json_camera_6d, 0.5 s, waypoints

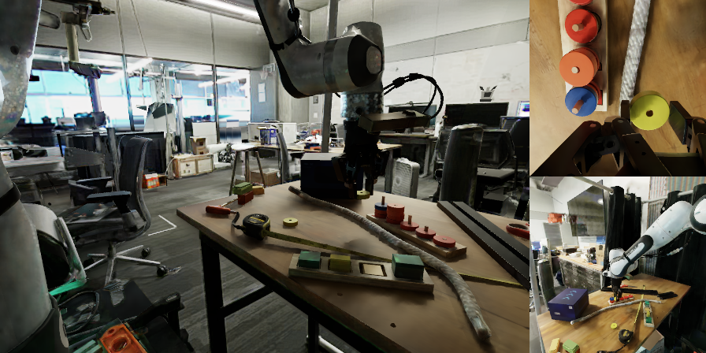R 221 36 635, 9 97 22, -94 15 -31, 36. Camera 259, -2 -98 -21
{"arm": {"position": [0.221, 0.036, 0.635], "rotation": [0.334, 0.175, -0.926, -0.939, 0.153, -0.309], "gripper": 0.036}}

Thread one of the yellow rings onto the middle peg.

{"arm": {"position": [0.281, 0.044, 0.606], "rotation": [0.348, 0.210, -0.914, -0.932, 0.183, -0.313], "gripper": 0.000}}
